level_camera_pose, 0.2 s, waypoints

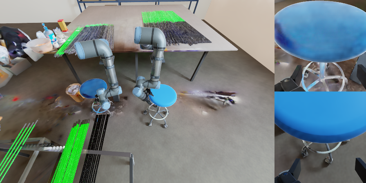R 122 991 701, 43 86 28, 55 0 -84, 88. L -439 997 761, -49 50 71, 82 0 57, 87. Camera 759, 0 76 65, 100 0 0
R531748425543586528555500416088 L390749440451550571582500557087

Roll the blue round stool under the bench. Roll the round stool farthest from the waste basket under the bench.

R532755427544586528554500416088 L388757443451550571582500557087
